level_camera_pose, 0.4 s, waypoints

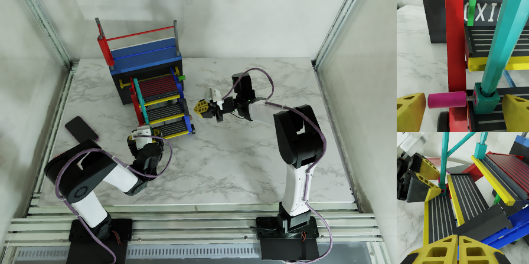R -1 798 552, -97 23 -3, -8 -19 98, 0. L -190 865 490, -18 26 95, 98 -3 20, 65. Camera 946, 0 87 50, 100 -1 0
R500700388403523497492481598000 L453716373482526595598497520065

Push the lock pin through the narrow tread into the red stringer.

L452716373482526595598496520052
